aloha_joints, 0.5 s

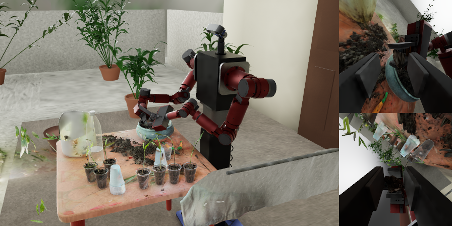R joints 138 -116 105 54 53 -79 -118, 467 -39 172, 14 98 -11, -78 4 -63, 29. L joints -95 -108 136 -106 -10 60 -23, 453 4 192, 43 -80 -41, -53 -60 60, 39. Camera 945 1678 879, -32 -88 -34, -94 34 0
[-1.664, -1.884, 2.375, -1.858, -0.177, 1.048, -0.403, 0.50, 2.414, -2.023, 1.830, 0.935, 0.921, -1.374, -2.060, 0.37]

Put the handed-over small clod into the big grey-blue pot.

[-2.061, -1.752, 2.273, -1.768, -0.262, 1.466, -0.427, 0.47, 2.408, -1.971, 1.630, 1.050, 0.862, -1.491, -2.047, 0.00]
